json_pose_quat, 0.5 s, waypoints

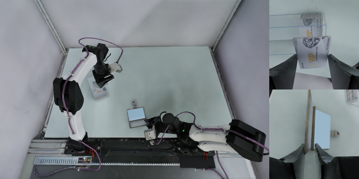R 131 -42 51, 20 87 -46, 69 21 69, 16. L 351 228 134, 2 -9 -100, -91 -40 2, 54. Camera -173 0 944, 51 3 -86, 1 -100 -2
{"right": {"position": [0.131, -0.042, 0.051], "rotation": [0.116, -0.373, -0.769, -0.507], "gripper": 0.016}, "left": {"position": [0.351, 0.228, 0.134], "rotation": [0.031, 0.837, -0.545, 0.033], "gripper": 0.054}}

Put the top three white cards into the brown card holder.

{"right": {"rotation": [0.116, -0.372, -0.768, -0.508], "gripper": 0.015}, "left": {"position": [0.309, 0.157, 0.127], "rotation": [0.035, 0.824, -0.565, 0.020], "gripper": 0.048}}
